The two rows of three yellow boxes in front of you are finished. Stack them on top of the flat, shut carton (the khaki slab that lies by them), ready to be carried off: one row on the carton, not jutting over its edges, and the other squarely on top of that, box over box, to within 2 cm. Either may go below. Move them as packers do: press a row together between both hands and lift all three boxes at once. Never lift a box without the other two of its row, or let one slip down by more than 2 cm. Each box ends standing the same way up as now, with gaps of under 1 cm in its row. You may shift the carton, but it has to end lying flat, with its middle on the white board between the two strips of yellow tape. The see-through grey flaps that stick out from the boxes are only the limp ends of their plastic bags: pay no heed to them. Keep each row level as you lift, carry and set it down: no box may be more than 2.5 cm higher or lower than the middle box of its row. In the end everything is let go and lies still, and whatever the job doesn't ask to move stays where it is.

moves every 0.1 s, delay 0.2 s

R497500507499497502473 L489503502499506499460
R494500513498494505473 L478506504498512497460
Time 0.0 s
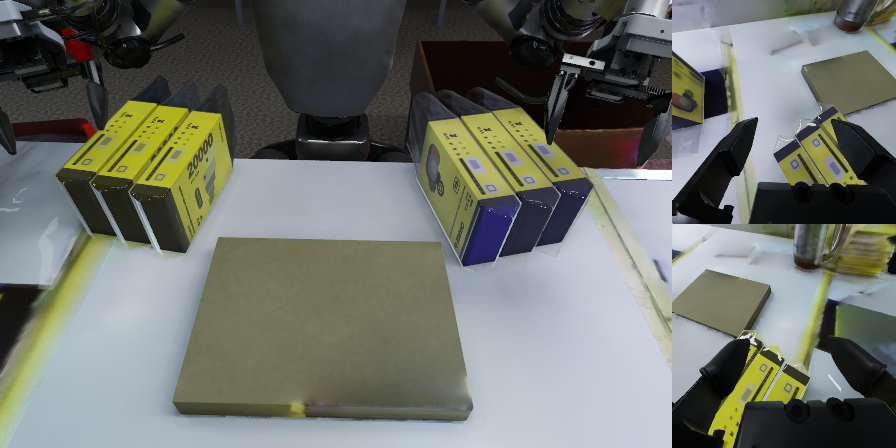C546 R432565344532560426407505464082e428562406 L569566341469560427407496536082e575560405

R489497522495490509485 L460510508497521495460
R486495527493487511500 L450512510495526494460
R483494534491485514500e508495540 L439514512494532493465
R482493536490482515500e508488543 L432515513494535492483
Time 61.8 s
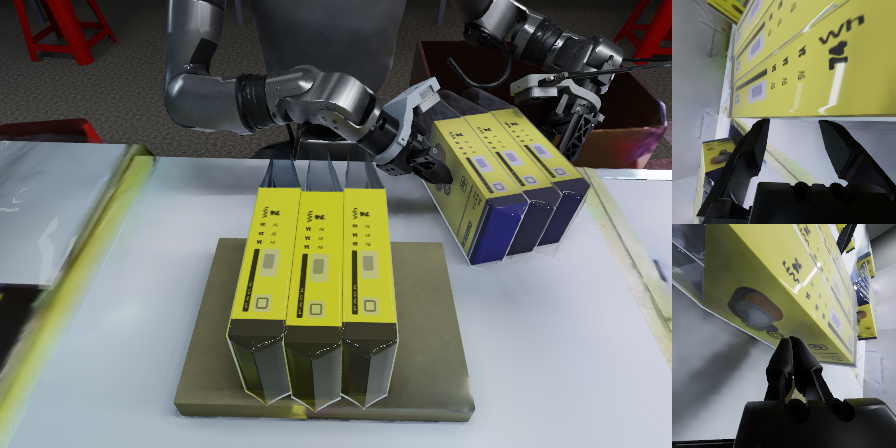C546 R542591360579561500548437439000e461569373 L574592366456558431483570570054e564563425

R518482520499492491500 L482495495494508501500
R519480521499492490500 L481495495494509501500
R520479522499491489500 L480494495493509501500
R521477523499491489500 L479494494493509501500
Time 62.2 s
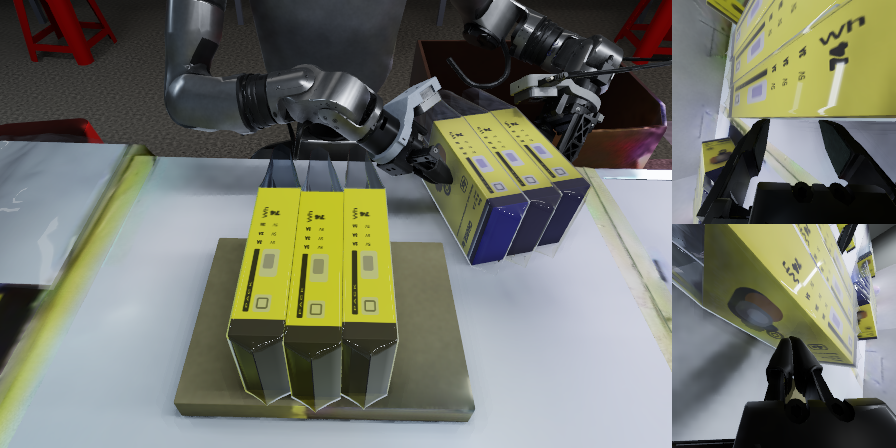C546 R542591360579561499549437439000e461569373 L574592366457558431483570570054e564563426

R521478523499491489500 L479494494493509501500
R521478523499491489500 L480494494493510501500
R521478523499491489500 L480494494493510501500
R521478523499491489500 L480494494493510501500
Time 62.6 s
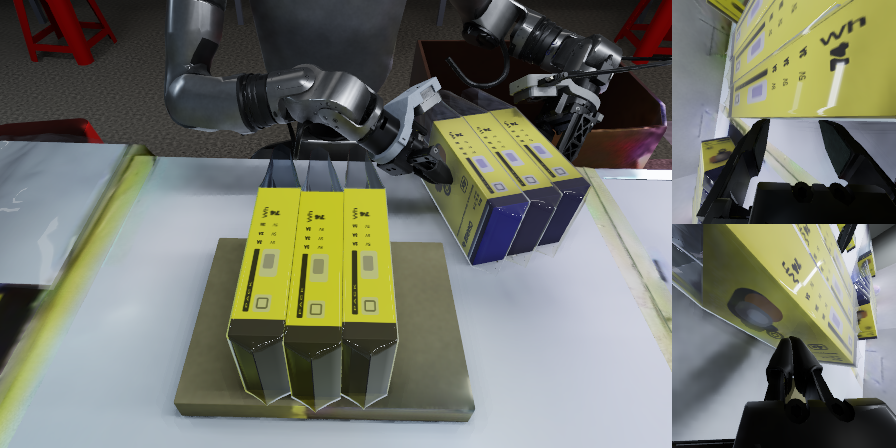C546 R542591360579562499548437439000e462569372 L574592367457558431482569570054e564563426

R521478523499491489500 L480494494493510501500
R521478523499491489500 L480494494493510501500
R521478523499491489500 L480494494493510501500
R521478523499491489500 L480494494493510501500
R523472523498491488500 L480492493492510501500
R525467522498491487500 L480490492491510501500
R526465522498491486500 L480490492490511501500
R526460522497490485500 L480484491489511501500
R527455522496490484500 L480479490489511501500
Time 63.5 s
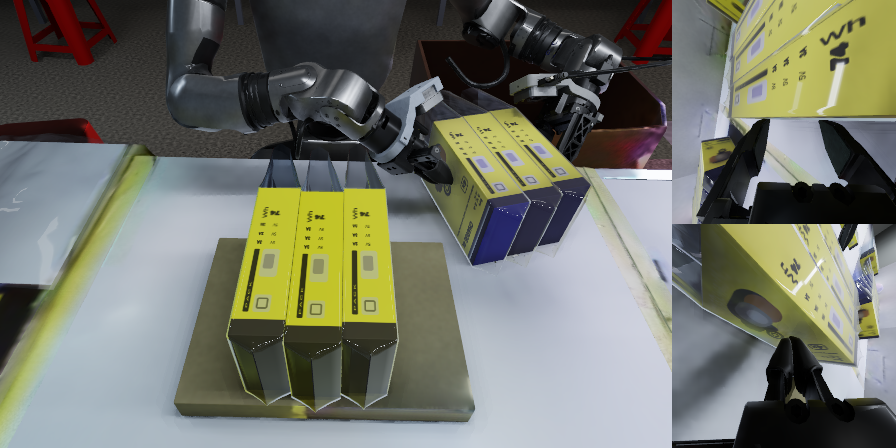C546 R542591360578563499549438439000e462569372 L574592367457558431482569570054e564563426

R526454522496490483500 L480476489489511500500
R526455522496490483500 L480476489489511500500
R526459523496489484500 L479480490489511500500
R526462524496489484500 L480483491489511500500
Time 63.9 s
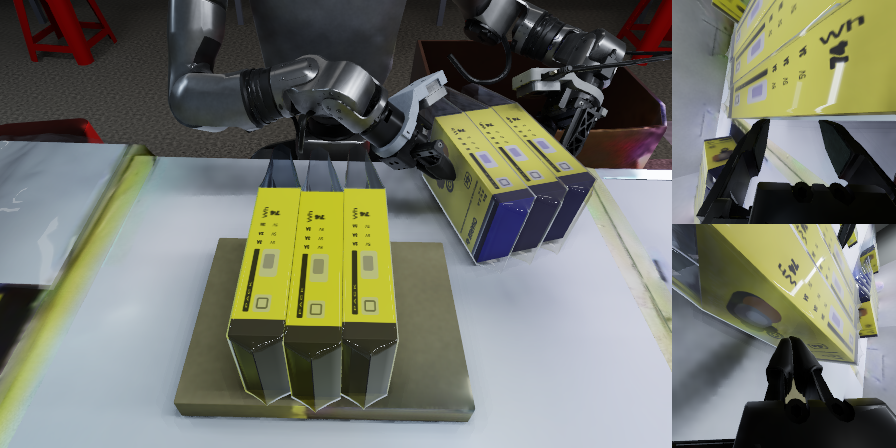C546 R542588359577563498549439438000e463568371 L574590366457558431481569570054e564562427

R526464525496489484500 L480485491489511500500
R527465525496489484500 L480486491489511500500
R527465525496489484500 L480486491489512499500
R526465525496489484500 L480487491489512499500
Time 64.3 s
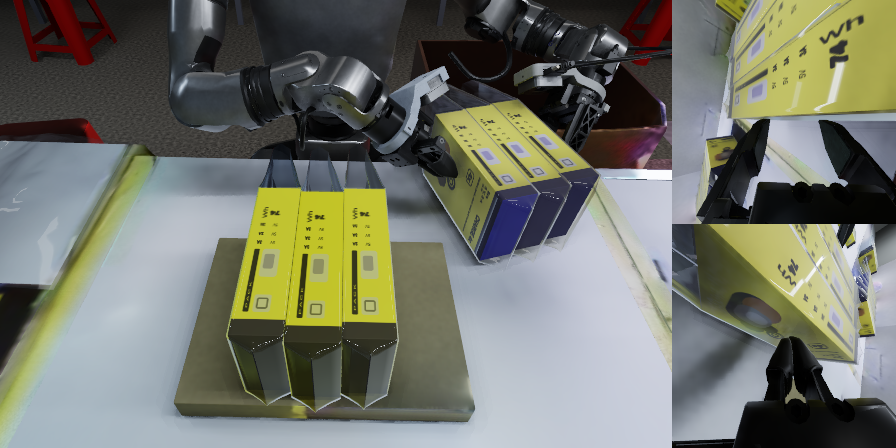C546 R542587358577563498549438438000e464568371 L574589366457558430481569569054e564561427

R526465525496489484500 L479487491489512500500
R526466526496489484500 L479487491489512500500
R526466526496488484500 L479487491489512500500
R526466526496488484500 L479487491489512499500
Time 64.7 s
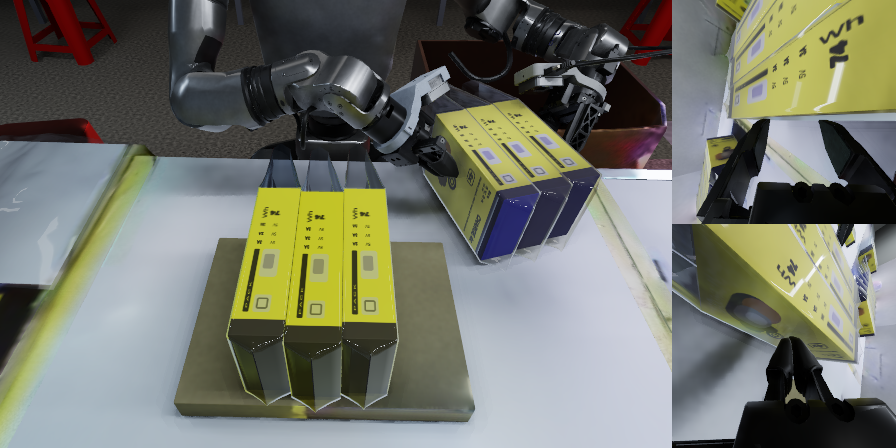C546 R542587358577563497548438438000e464568371 L574588366457557430481570569054e564561427

R525466526496488484500 L479487491489512499500
R525466525496488484500 L479487491489512499500
R523461522496489484500 L477481488489512500500
R521457519496489485500 L476476484489513500500
R520453515495490485500 L474471480489513500500
R520453514496490485500 L474469479489514500500
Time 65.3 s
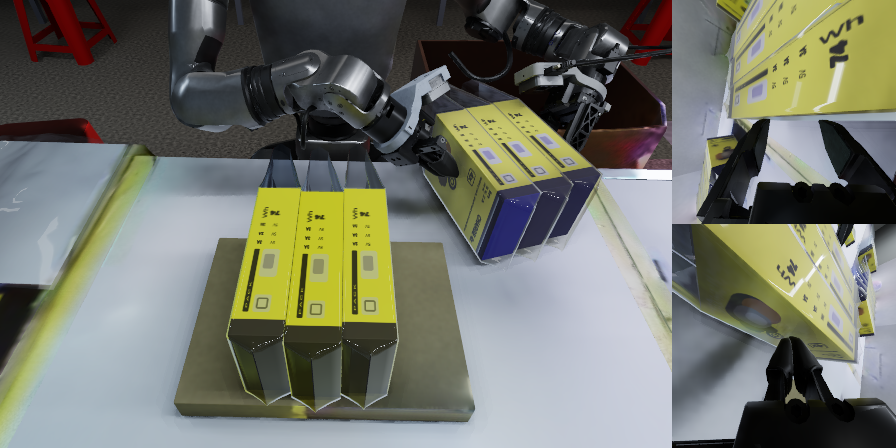C546 R542586358577563497548438438000e464568371 L574588366457557430481570569054e565561427

R519454512496490485500 L473469478490514501500
R519454509496490485500 L472468476489515501500
R518454507495491486500 L471468474489515502500
R518455505495491486500 L470467472489515502500
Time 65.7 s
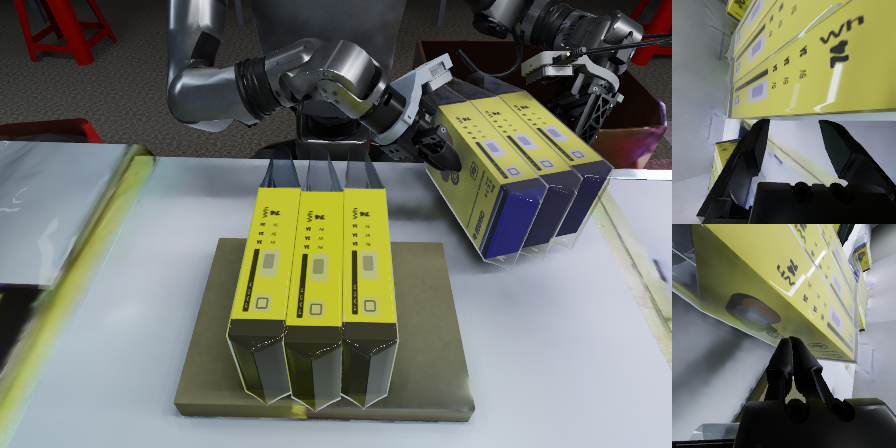C546 R541581354578563495547437438000e464566368 L573582361456557431483570569054e567559426

R517455503495491487500 L469467472490515502500
R517456503495491487500 L468467472490515502500
R518456502495491487500 L468466473489515502500
R518456502495491487500 L468465473489515502500
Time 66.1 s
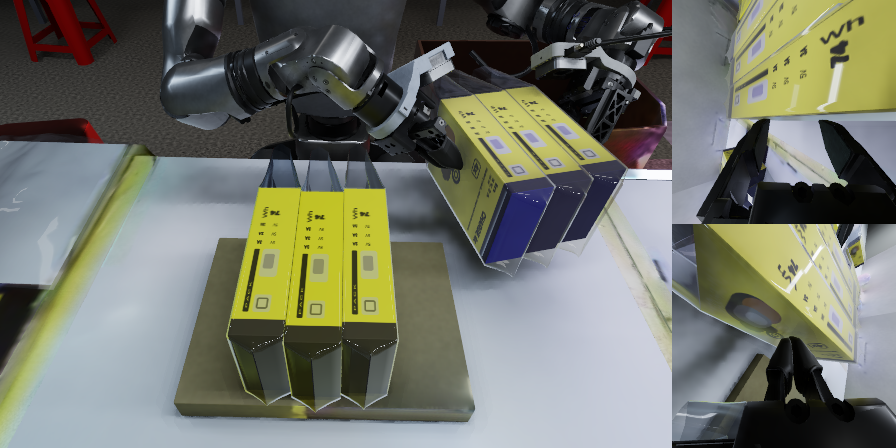C546 R539575347578562492544437437000e463562365 L571576353453557432485570570054e571557422

R518456501494491487500 L468464473489515502500
R518456501494491487500 L468463473489516502500
R518456501494491488500 L468463474489516503500
R518457502494491488500 L468463475489516503500
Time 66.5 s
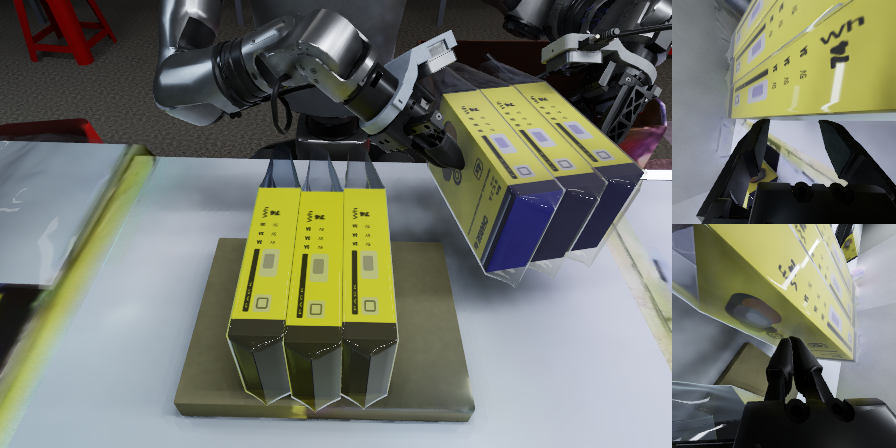C546 R537569340578562489541436435000e463559363 L569570345451557434486570570054e575555415

R519457502494490489500 L468462475489515503500
R519457502494490489500 L469462476489515503500
R520457502494490489500 L470461476489515503500
R520458502494490488500 L470461477489515503500
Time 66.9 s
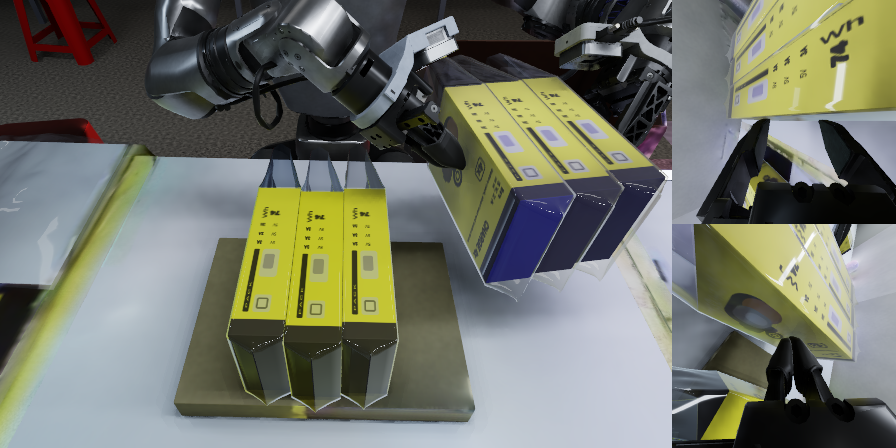C546 R534563332577562485539435434000e463555360 L567565336448557436488570571054e579552407

R520458503493490488500 L469461478489515503500
R519458503493490489500 L468461480488515503500
R517459505493490490500 L466462482488515503500
R515460506493490490500 L463463483488515504500
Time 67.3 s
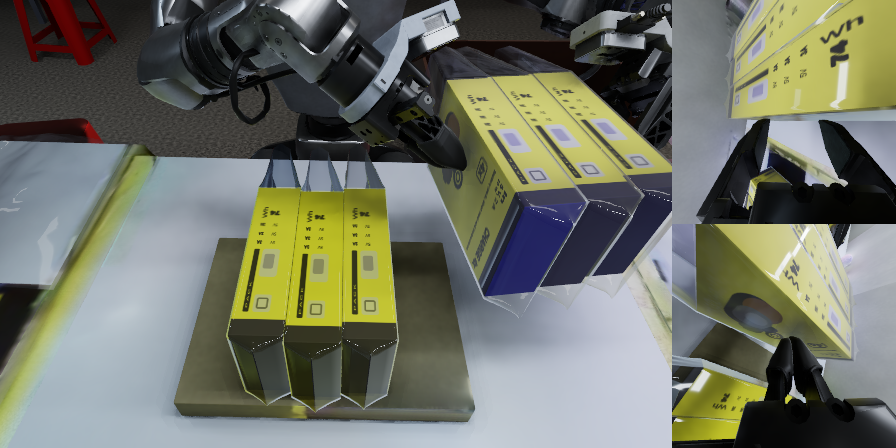C546 R532557325577561482536434434000e462550358 L564559328445556438490569571054e581547398

R512463507493490489500 L459465486489516504500
R510464508493490489500 L456466488489516504500
R507466511493490490500 L453468492489516504500
R505467513492491490500 L450469495488516505500
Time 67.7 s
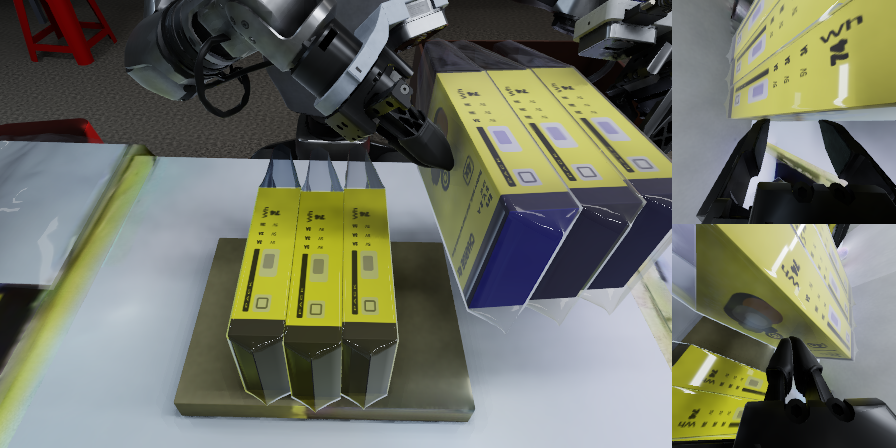C546 R527553320577561479534434433000e461547357 L560555322442556440492569572054e580544392

R503469515492491490500 L447471498489516505500
R501471515492491489500 L445472501489516505500
R500472516492491490500 L443473502488517505500
R500473516491492490500 L442473504488518505500
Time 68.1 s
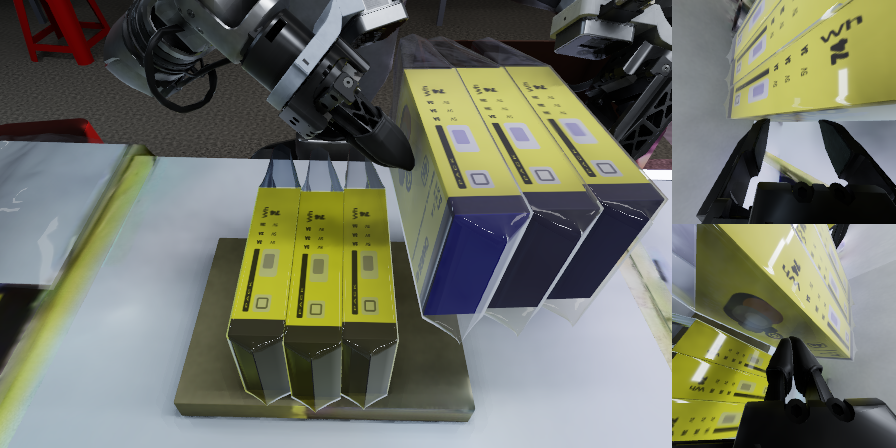C546 R518551317576560475531433432000e455546358 L550553318439555443494568573054e579543386

R500472515491492490500 L441472504488518505500
R499473515491492490500 L440472506488518505500
R499473514491492490500 L440472506488518505500
R499473514491491490500 L439472507488519505500
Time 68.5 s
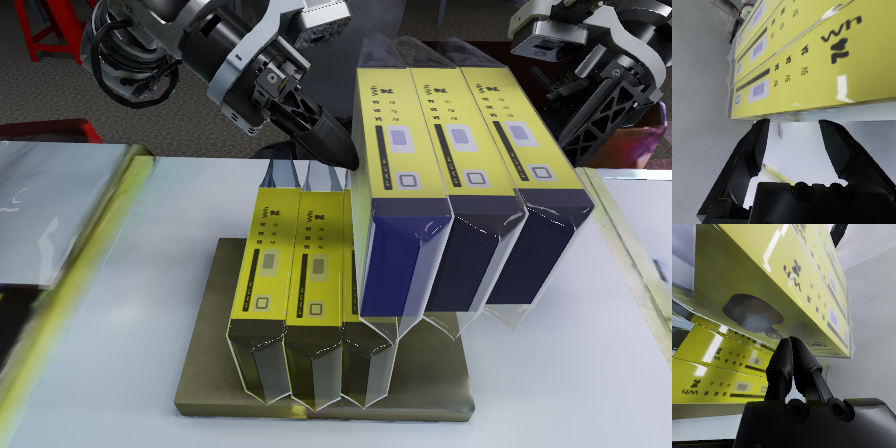C546 R507550316575560471527432431000e448548361 L539553316436555446497568573054e577544382

R500473513491491490500 L439472508488519506500
R500474512491491490500 L439473509488519506500
R502476512491491490500 L441475510488519506500
R504477511490491489500 L442476511488519506500
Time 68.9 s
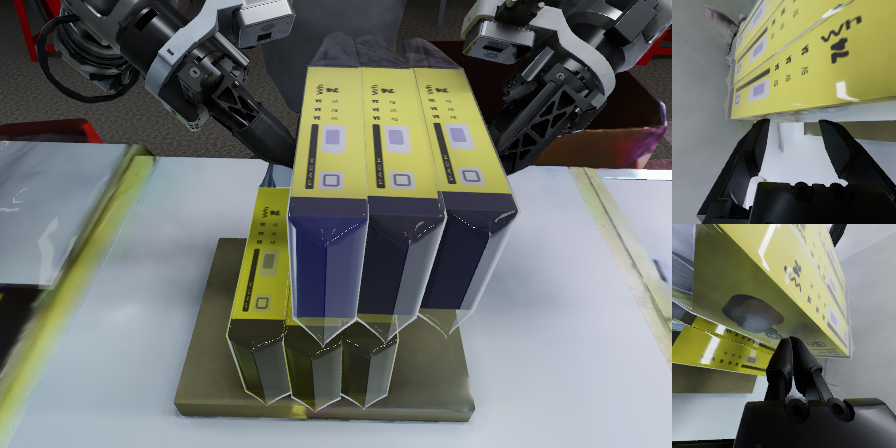C546 R496550316573559467524432431000e442549365 L529552315434555449499568574054e574545376

R508480511490491489500 L446478512488519506500
R511482510490490489500e494500505 L449479513488519506500
R517484510490490490500e496500503 L454481513488518507500
R522485509490489489500 L457482513487518507500
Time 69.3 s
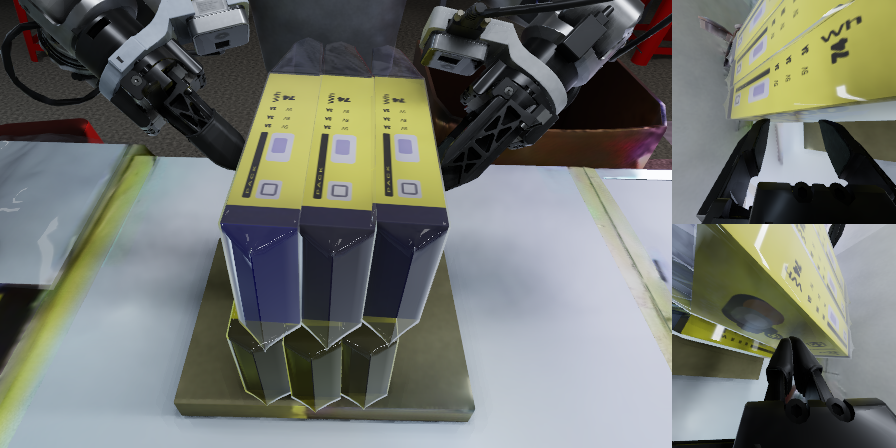C546 R488552316572559464521431430000e438550369 L520555314432555452502567574054e571547372

R526488509492489489500 L462483514488517506500
R527487509492489490500 L464482516489518507500
R527486509493489491500 L464480516489518507500
R527483508492490491500 L464477516489518507500
